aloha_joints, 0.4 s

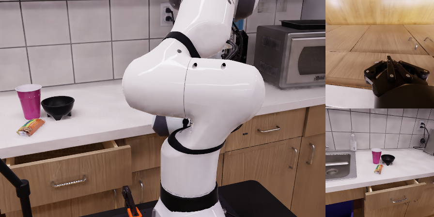R joints -36 47 9 -132 -9 205 -27, 528 -218 62, 45 -7 -89, -3 100 -9, 0. Camera -532 246 666, 88 -32 -35, -34 -94 0
[-0.637, 0.826, 0.155, -2.312, -0.162, 3.574, -0.473, 0.00]

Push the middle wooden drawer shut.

[-0.614, 0.862, 0.164, -2.228, -0.139, 3.532, -0.455, 0.00]
